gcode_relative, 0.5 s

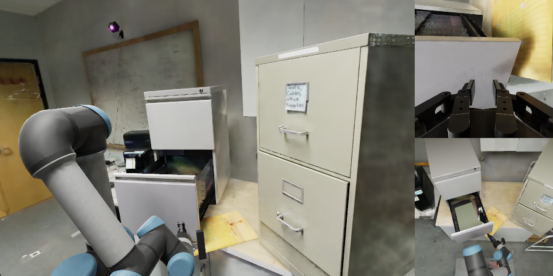R 386 -47 114, 72 62 -31, -23 -20 -95, 27. Camera -190 -596 690, 80 55 -23, 55 -83 -8

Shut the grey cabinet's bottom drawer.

G91 G1 X19.3 Y6.6 Z0.0 A0.0 B0.0 C0.0 S0.3
